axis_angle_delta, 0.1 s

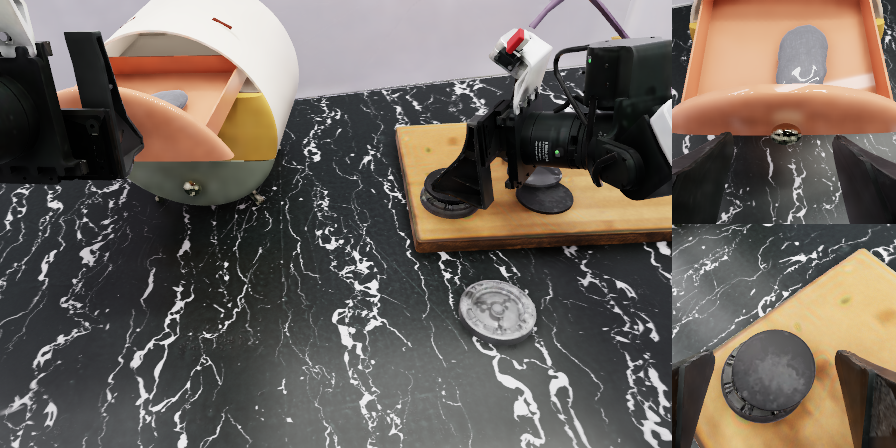R 425 -176 76, 66 69 -27, 72 -70 -2, 88. L 322 193 225, 93 -18 -31, -19 -98 -1, 74. Camera -49 4 433, 73 -3 -68, -10 -99 -6

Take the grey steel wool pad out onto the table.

right position: 0.0 0.0 0.0; gripper: 8.9
left position: -0.7 0.1 5.6; rotation: 0.18 0.98 0.00 11.6; gripper: 7.4
